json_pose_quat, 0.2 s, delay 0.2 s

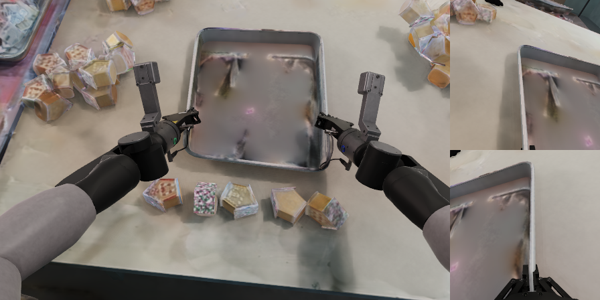R 695 -136 44, 76 27 -59, 6 -94 -35, 4. L 675 182 43, 79 -18 -59, 4 -94 34, 4. Camera 114 38 874, 49 5 -87, 11 -99 0
{"right": {"position": [0.695, -0.136, 0.044], "rotation": [0.173, -0.890, 0.049, -0.420], "gripper": 0.004}, "left": {"position": [0.675, 0.182, 0.043], "rotation": [0.148, 0.886, 0.094, 0.430], "gripper": 0.004}}

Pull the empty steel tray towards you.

{"right": {"position": [0.697, -0.138, 0.035], "rotation": [0.170, -0.890, 0.048, -0.420], "gripper": 0.000}, "left": {"position": [0.675, 0.179, 0.033], "rotation": [0.151, 0.888, 0.086, 0.425], "gripper": 0.000}}
